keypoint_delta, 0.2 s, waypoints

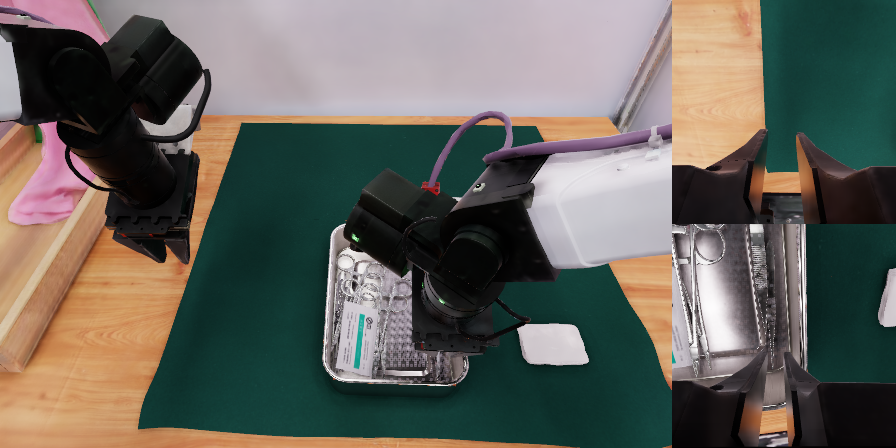R 114 445 256, 12 90 41, 99 -8 -11, 14. L -191 374 338, 0 93 36, 100 1 -2, 25. Camera 494, -1 70 71, 100 1 0

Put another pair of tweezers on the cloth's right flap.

R499504501505500499496501500 L500500500504500500495500500
